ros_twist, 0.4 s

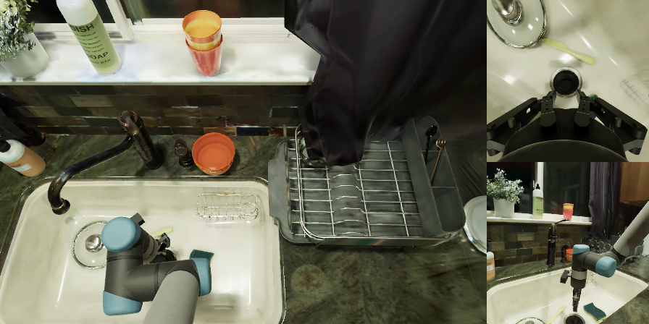R 521 193 -125, 0 0 -100, 66 -75 0, 45. Camera 358 -74 823, 45 1 -89, 1 -100 -1

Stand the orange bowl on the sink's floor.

twist: {linear: {x: 0.097, y: -0.139, z: 0.185}, angular: {x: 0.00, y: 0.01, z: 0.75}}
gripper: {position: 0.045}
